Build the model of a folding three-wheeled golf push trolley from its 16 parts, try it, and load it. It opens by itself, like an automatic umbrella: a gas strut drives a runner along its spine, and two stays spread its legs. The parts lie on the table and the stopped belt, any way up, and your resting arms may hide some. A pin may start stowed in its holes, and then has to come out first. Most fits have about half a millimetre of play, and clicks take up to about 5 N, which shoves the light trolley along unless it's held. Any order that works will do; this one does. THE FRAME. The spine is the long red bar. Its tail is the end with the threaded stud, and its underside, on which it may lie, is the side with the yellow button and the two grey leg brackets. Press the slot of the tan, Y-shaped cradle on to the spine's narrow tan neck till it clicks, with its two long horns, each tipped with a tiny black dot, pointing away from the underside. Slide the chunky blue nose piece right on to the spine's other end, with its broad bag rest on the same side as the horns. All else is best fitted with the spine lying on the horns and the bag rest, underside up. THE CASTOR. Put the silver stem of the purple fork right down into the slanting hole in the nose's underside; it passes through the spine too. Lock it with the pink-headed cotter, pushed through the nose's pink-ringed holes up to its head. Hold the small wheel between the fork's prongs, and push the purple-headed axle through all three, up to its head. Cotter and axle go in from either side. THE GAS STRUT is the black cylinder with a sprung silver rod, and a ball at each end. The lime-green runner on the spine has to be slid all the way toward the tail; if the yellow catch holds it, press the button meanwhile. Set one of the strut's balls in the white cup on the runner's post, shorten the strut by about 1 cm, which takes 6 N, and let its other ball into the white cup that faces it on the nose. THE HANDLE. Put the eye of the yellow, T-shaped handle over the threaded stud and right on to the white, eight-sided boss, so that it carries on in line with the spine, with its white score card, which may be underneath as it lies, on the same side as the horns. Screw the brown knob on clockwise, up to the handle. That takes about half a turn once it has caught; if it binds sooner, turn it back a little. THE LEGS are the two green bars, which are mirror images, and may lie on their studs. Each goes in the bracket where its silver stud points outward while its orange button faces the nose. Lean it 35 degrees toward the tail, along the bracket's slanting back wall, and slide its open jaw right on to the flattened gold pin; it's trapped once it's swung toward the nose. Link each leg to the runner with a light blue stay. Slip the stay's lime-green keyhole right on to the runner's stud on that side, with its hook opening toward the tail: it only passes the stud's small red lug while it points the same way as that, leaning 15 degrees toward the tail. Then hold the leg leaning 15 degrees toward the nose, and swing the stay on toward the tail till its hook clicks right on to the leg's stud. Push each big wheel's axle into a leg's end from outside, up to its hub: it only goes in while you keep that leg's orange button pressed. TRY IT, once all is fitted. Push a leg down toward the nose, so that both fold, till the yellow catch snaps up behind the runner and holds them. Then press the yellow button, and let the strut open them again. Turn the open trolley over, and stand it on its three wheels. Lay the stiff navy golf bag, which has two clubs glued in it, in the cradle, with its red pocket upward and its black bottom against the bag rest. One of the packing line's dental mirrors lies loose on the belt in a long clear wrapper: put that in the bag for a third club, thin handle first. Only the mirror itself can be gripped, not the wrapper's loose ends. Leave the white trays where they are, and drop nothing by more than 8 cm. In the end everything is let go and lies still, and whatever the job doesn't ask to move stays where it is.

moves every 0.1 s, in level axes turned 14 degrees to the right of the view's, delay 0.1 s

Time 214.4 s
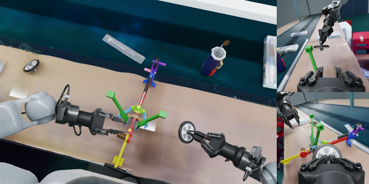C559 R541654294413540529540523589008e639563212 L492649284592539508502516401031e360580225

R430481478502497515493
R431483478501497514493
R438484481501496513493
R446487484501496511493
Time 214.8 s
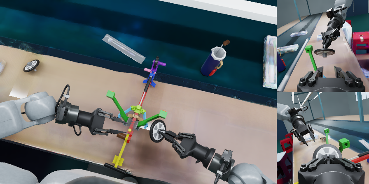C559 R518648288407523529534526590008e640567223 L492649284592539508502516401031e360580225

R461491491500498506493
R472493493500498504493
R486496497
R494498498
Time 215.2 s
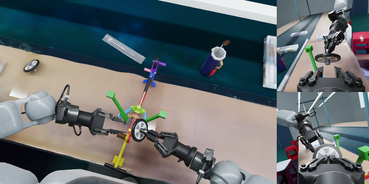C559 R502644284404513526529528592008e638575236 L492649284592539508502516401031e360580225

hold
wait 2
L507502501
L513504501
L511503500
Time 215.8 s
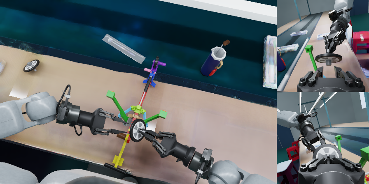C559 R501644284404512526528528592008e638576237 L493650285591540508502516401031e360581225

L509503500500500499500
L509504501
L509504501
L507503501
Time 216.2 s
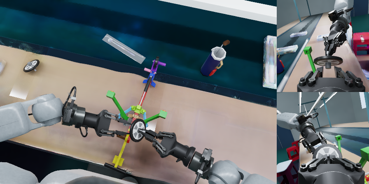C559 R501644284404512526528528592008e638576237 L497651284592539508502516401031e361586227

L506502501
L505502501500499499500
L506502501
L506504500
